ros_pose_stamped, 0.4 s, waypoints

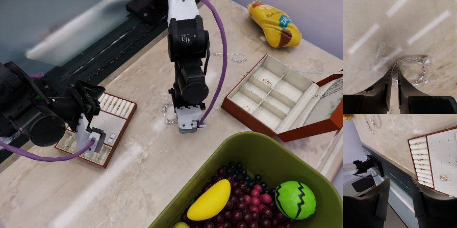R 211 -154 125, 20 74 -64, -5 -64 -76, 39. L 367 5 16, 24 -23 -94, -66 -75 1, 10. Camera 543 -255 622, -30 34 -89, 75 66 0
right_pose: {position: {x: 0.2107, y: -0.1536, z: 0.1252}, orientation: {x: -0.903, y: 0.065, z: -0.081, w: 0.417}}
right_gripper: {position: 0.0387}
left_pose: {position: {x: 0.3665, y: 0.0049, z: 0.0162}, orientation: {x: 0.922, y: -0.348, z: 0.156, w: 0.065}}
left_gripper: {position: 0.0103}

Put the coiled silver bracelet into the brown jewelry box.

right_pose: {position: {x: 0.2105, y: -0.1536, z: 0.1249}, orientation: {x: -0.903, y: 0.065, z: -0.081, w: 0.417}}
right_gripper: {position: 0.0395}
left_pose: {position: {x: 0.3656, y: 0.0068, z: 0.0153}, orientation: {x: 0.923, y: -0.349, z: 0.151, w: 0.058}}
left_gripper: {position: 0.0000}
